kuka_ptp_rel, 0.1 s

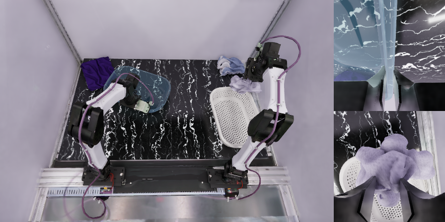R joints -13 109 113 -58 -1 0, 449 -405 232, 57 -11 -81, -21 -98 -1, 39. L joints -19 104 76 -52 -2 91, 364 225 82, 18 -3 -98, -93 33 -18, 11. Camera -147 31 958, 47 -3 -88, 1 -100 4

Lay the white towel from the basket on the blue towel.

R: PTP_REL {A1 0.00, A2 1.49, A3 1.27, A4 0.78, A5 -0.21, A6 -0.01}
R: GRIP(0.0)
L: PTP_REL {A1 0.38, A2 0.14, A3 0.18, A4 -0.18, A5 0.35, A6 0.69}
L: GRIP(6.9)
